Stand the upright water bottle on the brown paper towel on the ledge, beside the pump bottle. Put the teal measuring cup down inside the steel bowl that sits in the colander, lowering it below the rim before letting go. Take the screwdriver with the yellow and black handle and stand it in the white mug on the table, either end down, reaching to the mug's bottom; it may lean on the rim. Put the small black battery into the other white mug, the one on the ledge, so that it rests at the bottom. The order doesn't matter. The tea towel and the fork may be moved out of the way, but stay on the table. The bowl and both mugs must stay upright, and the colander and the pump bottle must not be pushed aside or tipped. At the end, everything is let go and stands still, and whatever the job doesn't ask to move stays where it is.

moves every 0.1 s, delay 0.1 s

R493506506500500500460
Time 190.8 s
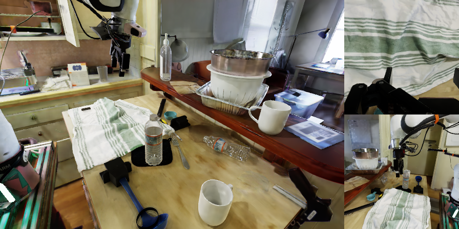C528 R442554442477597511444477580087e371464355

R485511512499500500460
R471523525498501499460
R458532535497501499460
R447542543496502498468
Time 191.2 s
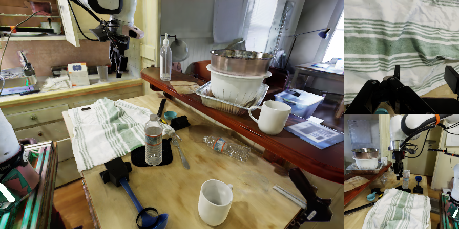C528 R438558445477597509443479580062e371465357

R442547547496502498477
R441551548496503498487
R442552547495503499500
R444552546495504499500
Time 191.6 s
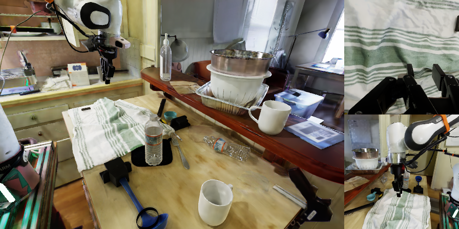C528 R421571459480598505443485581034e373465362

R446552546494503498500
R448552547494503497500
R448551549493503497500
R449550551494503497500
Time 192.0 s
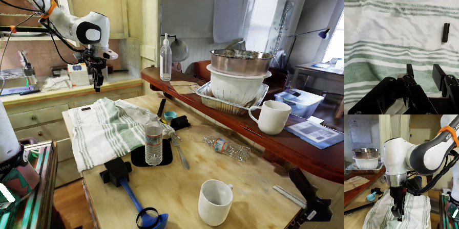C528 R402587472482598500445490583035e378467373

R450550552494502498500
R459547545495502499500
R468543538495502499500
R481534527497502499500
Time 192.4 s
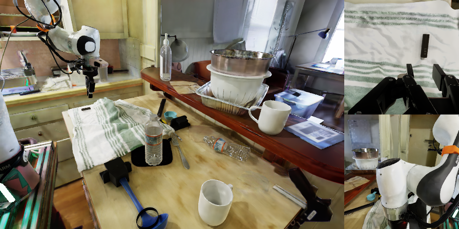C528 R387601484484599494446496584035e386472387

R491526519
R499515512
R503506508
R504501506
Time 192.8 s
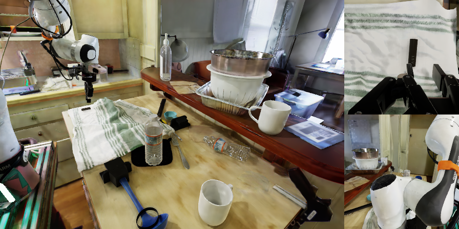C528 R382609488483598492447498585035e390477395

R504498504
R503498503
R503499503
R502499502
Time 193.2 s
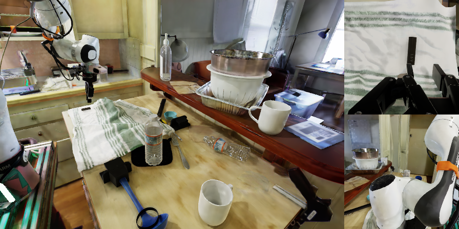C528 R383609489484598492447498585035e390478396

hold
hold
hold
hold
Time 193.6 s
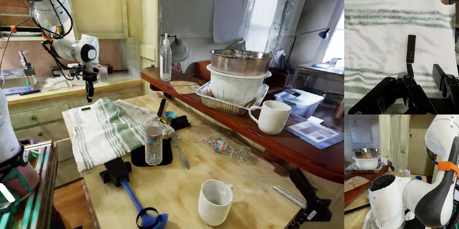C528 R383609490485599493447498585035e390478396

hold
R500499500
R500497500
R501492499
R503488498
R502500492499501500500
R502514486498502500500
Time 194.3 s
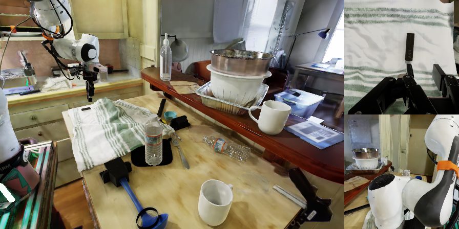C528 R383608491485599493448498585035e390478396

R501525482
R499533482499502500500
R497532488
R496527492
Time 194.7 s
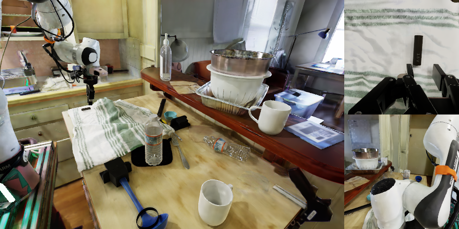C528 R384614487485598491449500586035e390479397

R496519495
R497513496
R498509497
R499507497
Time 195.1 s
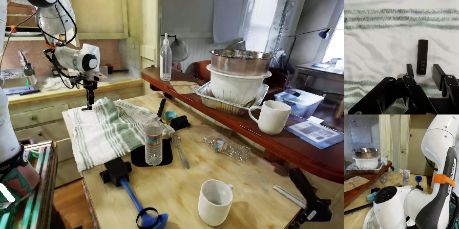C528 R383620486485598491449500586035e392481400

R499505497
R499503497
R499503497
R499503497
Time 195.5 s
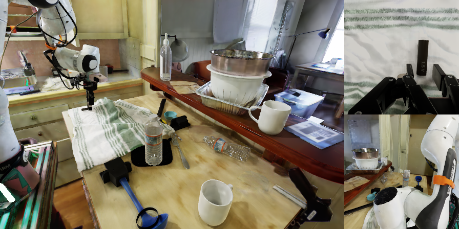C528 R383620486485598491449500586035e392481401

R499502496
R499502496
R499502496
R499501496
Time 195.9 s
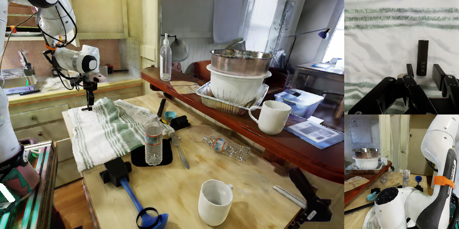C528 R383621486485599492450499586035e392481400

R499501496
R499501495500500500465
R499501494500500500465
R499501494500500500467
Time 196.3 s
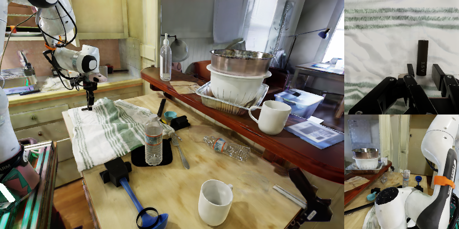C528 R383621487485599492450499586028e392481400

R499503493500500500476
R500503492499500501485
R500502493499500501485
R500495493499500501485
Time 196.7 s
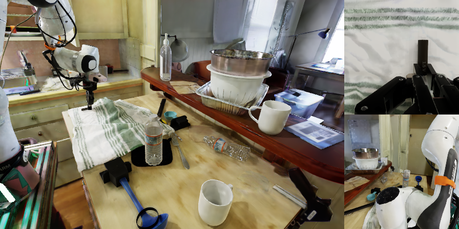C528 R383621487485599493449499586014e391481400

R500487493
R500477492
R500467492
R499464492
R498465491
R496474491
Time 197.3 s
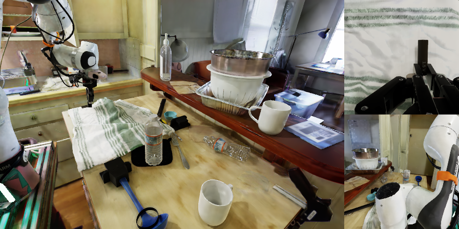C528 R384615487487599494450499586014e390479398

R496482491498500503490
R496489491498500503490
R496491491498500503490
R496492491498500503490
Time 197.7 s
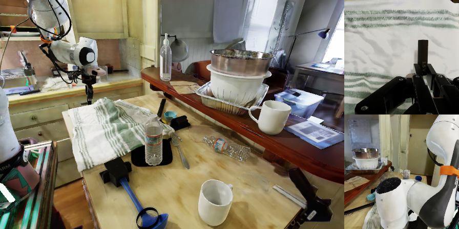C528 R384612487487599494450499586014e389477395

R496491492498500503490
R497491494
R499493496
R499496497
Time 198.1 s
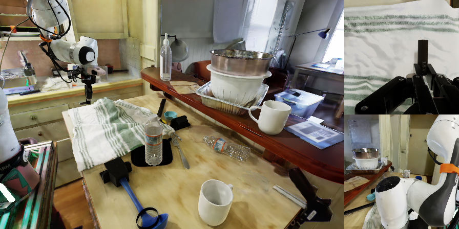C528 R383611485485599492450500587014e389477395

R500499498
hold
hold
hold
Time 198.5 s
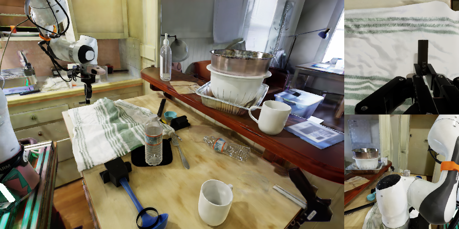C528 R383610484485599492450500586014e388476393

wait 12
R506492499501501499490
R511483497
R529472489501502496490
R544463480501503495490
R559458468501503493490
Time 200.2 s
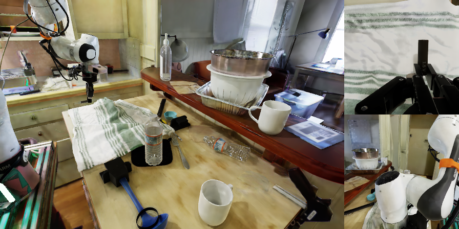C528 R387607485486599493451499587014e388475391

R568457458501503492490
R572460452501504491490
R572462449501504491490
R570465448501504491490
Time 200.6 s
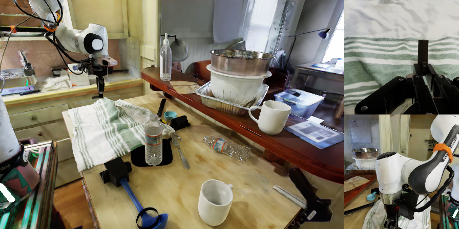C528 R408596476493600496454501589014e385470381

R570467448501503491490
R570469448500503491490
R571470448500502491490
R572471448500502490490
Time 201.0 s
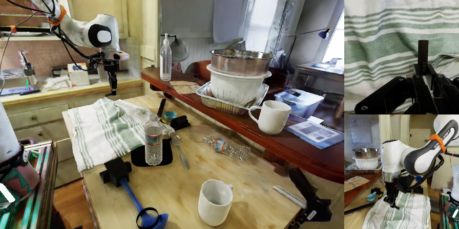C528 R431586464499600499459501591014e381467371

R572472448500502490490
R571472449501502490490
R571472450501502490490
R571472451501502490490
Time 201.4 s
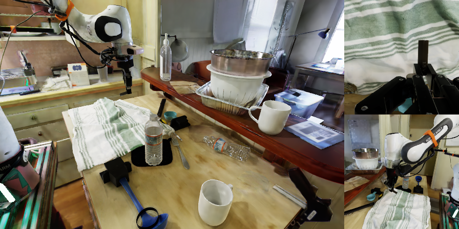C528 R454578450507600501463502593014e380465365

R573472454502502490490
R574471457502502490490
R576470458502502490490
R578470460502502489490
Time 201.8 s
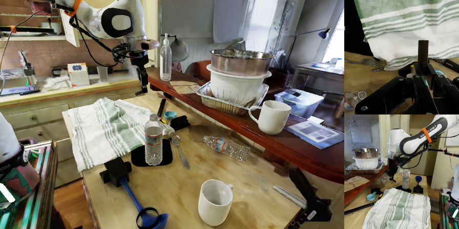C528 R475571435514599503467502594014e380465361

R579470461501502490490
R580471463501502490490
R582472465501502491490
R585474467500502491490
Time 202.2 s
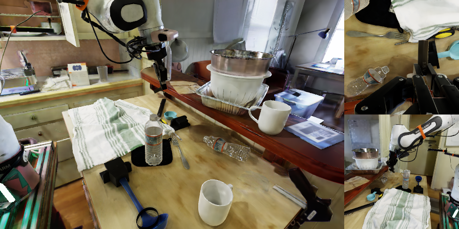C528 R496561422523597507471500596014e383465360

R586475468500503491490
R588476471501503492490
R589477472501503492490
R590478474501503492490
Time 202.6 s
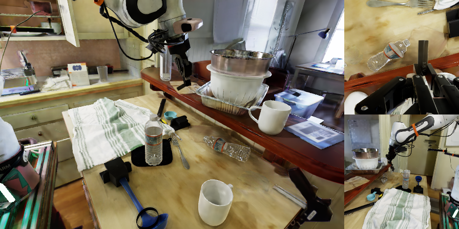C528 R519552410531595507475501597014e391467361

R591479475502503492490
R593480476502503493490
R594481477502503493490
R596484477501503493490
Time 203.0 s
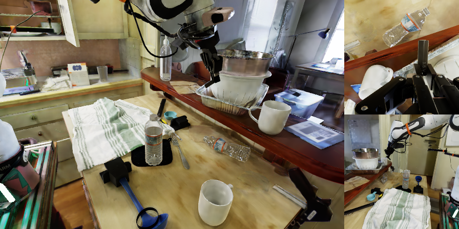C528 R543545400539592508479501598014e403471364

R596488477501503494490
R595494478501502494490
R595499478500502495490
R584507482500502496490
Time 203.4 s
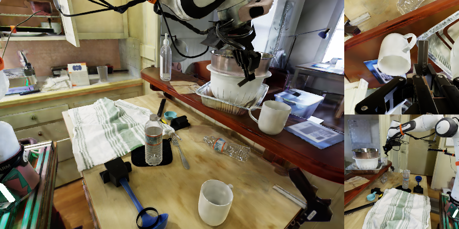C528 R568540390546588508483500599014e419480366

R573513486500501497490
R555516494
R540515499
R525509503
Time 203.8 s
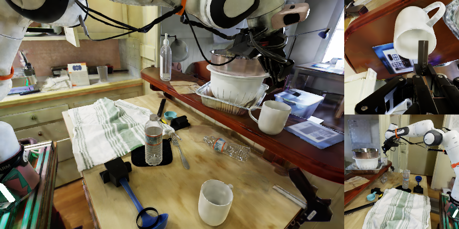C528 R586543384549587508485500599014e435494366

R515503505
R508500505
R504499505
R503501504
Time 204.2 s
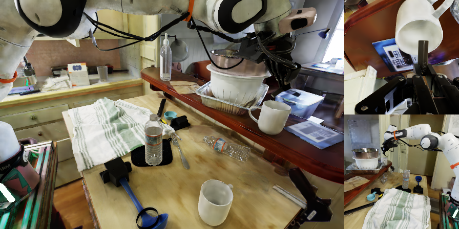C528 R590544384550586507485500599014e439500366

R502502503
R502503503
R502503502
R502502501
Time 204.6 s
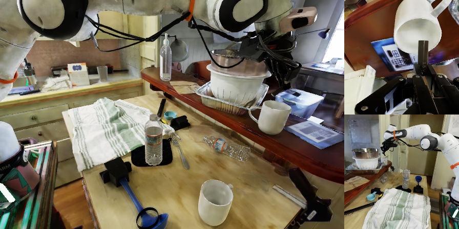C528 R591544385549587508485500599014e440501367

hold
hold
hold
hold
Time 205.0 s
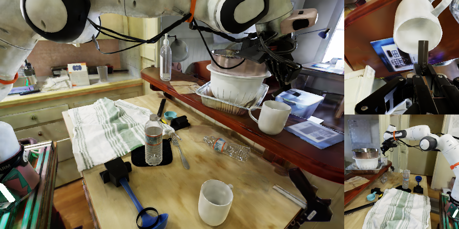C528 R591545385549587508484500599014e441502367

hold
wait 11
R498512499500501501490
R498524498500501502490
R499540497499501504490
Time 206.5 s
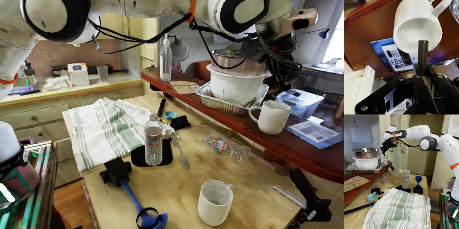C528 R591546385549587508484500599014e441502367

R501551497499501504490
R503548497499501503490
R505540498
R506527499
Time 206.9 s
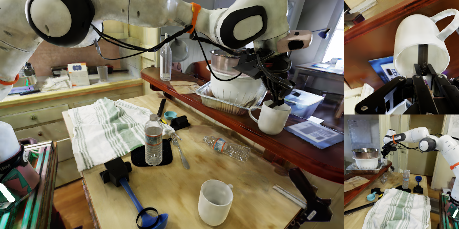C528 R589559384543590507485500599014e442504367

R506517499500500499490
R505510500
R505506500
R505504500
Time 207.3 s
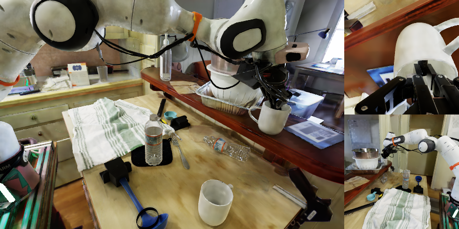C528 R590565384542591506485500599014e443506367

R505503500
R505503500
R505503500
R506503500
R505502500
R504502500
R503500500
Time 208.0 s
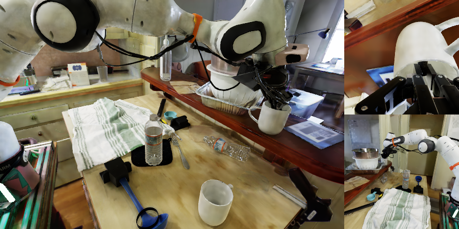C528 R590565384543590506485500599014e444507367

hold
hold
hold
R500498500500500500514
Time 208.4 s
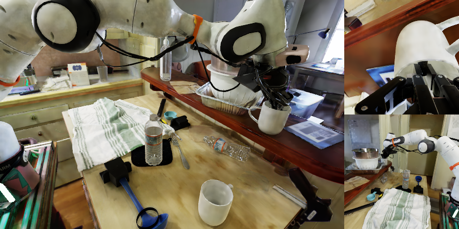C528 R591566384543590506485500599014e444507367

R500497500500500500505
R500497500500500500505
R500497500
R498488500
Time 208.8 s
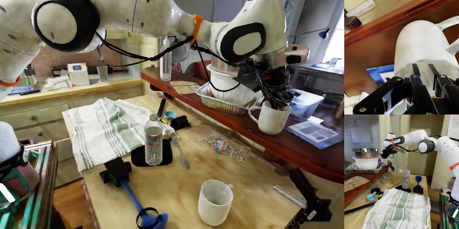C528 R591566384543590507485500599019e444507367

R496479499
R491468499
R485460498
R469469496500496502500
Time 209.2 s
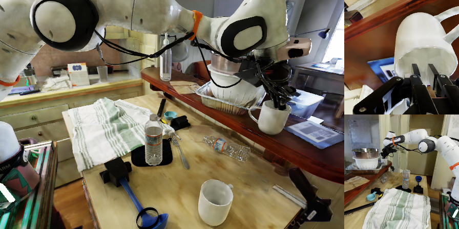C528 R592560384545589507485500599019e443505367

R454480494500494503500
R432497493501490504540
R415507492501488503540
R399514492501486502540
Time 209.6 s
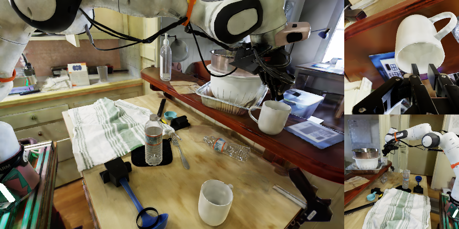C528 R585552383546588510478500598026e435495365

R384524491501485504540
R370544489500485507540
R361564487499485510539
R358576487499485510531
